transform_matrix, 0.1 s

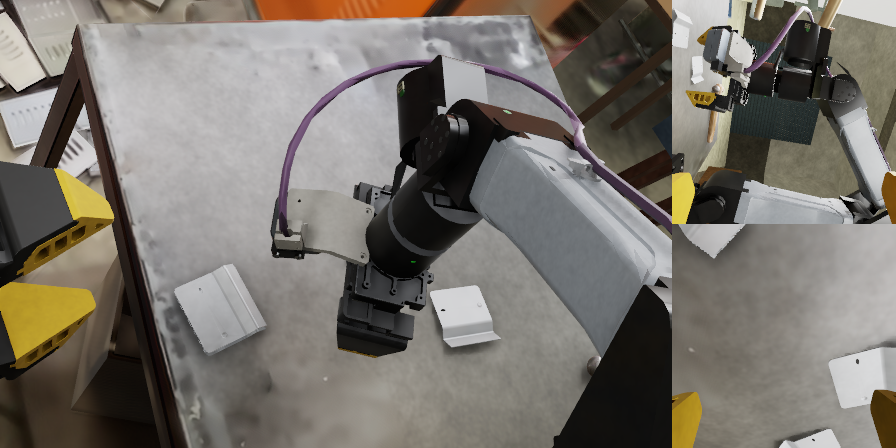R 224 -365 61, -1 -6 -100, 95 -32 1, 83. L 197 -103 201, 21 -98 2, 20 6 98, 91. Camera -5 1 714, 36 -45 -82, -18 -89 41
right matrix: 0.323 0.946 -0.014 0.224 0.944 -0.323 -0.064 -0.365 -0.065 0.007 -0.998 0.061; gripper: 0.083
left matrix: 0.956 0.203 0.210 0.197 0.201 0.064 -0.978 -0.103 -0.212 0.977 0.020 0.201; gripper: 0.091

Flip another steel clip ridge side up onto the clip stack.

right matrix: 0.765 0.640 -0.063 0.220 0.635 -0.768 -0.085 -0.432 -0.103 0.025 -0.994 0.064; gripper: 0.084
left matrix: 0.956 0.204 0.210 0.197 0.201 0.064 -0.978 -0.103 -0.213 0.977 0.020 0.201; gripper: 0.092
